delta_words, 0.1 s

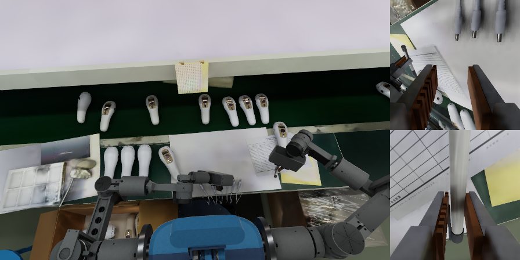R 392 1069 324, -7 99 -15, 91 0 -42, 11. L 136 1016 266, 66 73 18, -74 58 33, 21. Camera 1124, -2 89 46, 100 2 0

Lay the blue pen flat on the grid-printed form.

R right 9 up 8 away 25 ccw 9 close 11 L right 0 close 2
